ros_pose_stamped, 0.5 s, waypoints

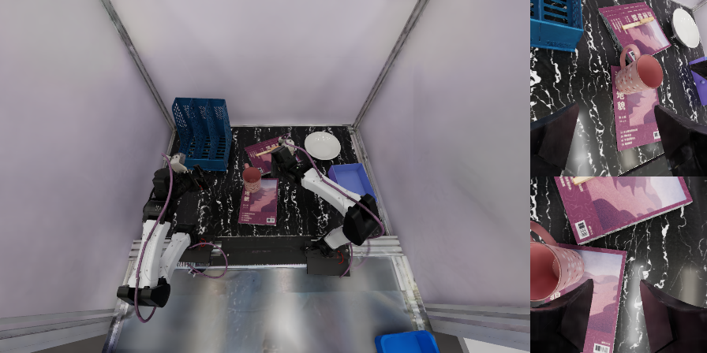R 316 -79 183, 71 14 -69, 12 -99 -8, 52. L 217 234 240, 85 -34 -40, -11 -85 51, 86. Camera -189 -31 975, 50 2 -86, 5 -100 1
right_pose: {position: {x: 0.3157, y: -0.0794, z: 0.1829}, orientation: {x: -0.917, y: -0.039, z: -0.392, w: 0.059}}
right_gripper: {position: 0.0522}
left_pose: {position: {x: 0.2172, y: 0.2342, z: 0.2400}, orientation: {x: 0.831, y: 0.085, z: 0.486, w: 0.256}}
left_gripper: {position: 0.0864}

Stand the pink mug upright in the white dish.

right_pose: {position: {x: 0.3249, y: 0.0083, z: 0.1606}, orientation: {x: -0.924, y: -0.083, z: -0.371, w: 0.035}}
right_gripper: {position: 0.0397}
left_pose: {position: {x: 0.2172, y: 0.2342, z: 0.2401}, orientation: {x: 0.831, y: 0.085, z: 0.486, w: 0.256}}
